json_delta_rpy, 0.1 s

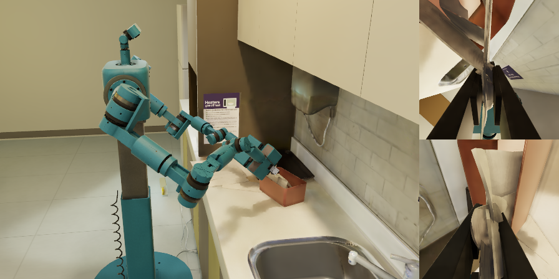R 642 -243 149, 60 46 -66, -67 -16 -72, 9. L 613 -165 157, 50 -83 -26, 66 18 73, 9. Camera 125 -1769 884, 13 93 -34, 99 -14 0

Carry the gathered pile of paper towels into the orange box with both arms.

{"right": {"position": {"x": -0.2, "y": 0.6, "z": 0.1}, "rotation": {"roll": -0.2, "pitch": -0.1, "yaw": 0.1}, "grip": 0.04}, "left": {"position": {"x": 0.2, "y": 0.1, "z": -0.9}, "rotation": {"roll": -0.1, "pitch": 0.1, "yaw": 0.0}, "grip": 0.03}}
